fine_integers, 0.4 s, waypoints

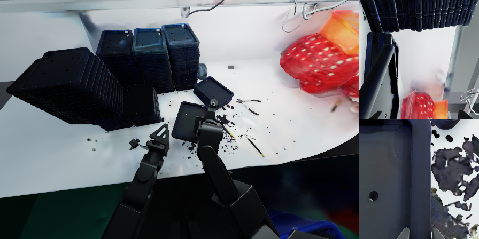R 464 -95 109, 61 -17 -77, -25 -97 1, 14. L 410 80 156, 96 -29 -2, 1 -2 100, 49. Base. Camera 218 26 566, 50 0 -86, 0 -100 0
46395,-9522,10885,28502,-3580,10210,1445,41019,8003,15615,13582,9933,9937,4897,0,0,0

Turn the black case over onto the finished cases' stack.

51263,-8208,15163,28281,-4376,10304,0,40536,3439,14638,13671,9825,9618,4969,1,3,-1
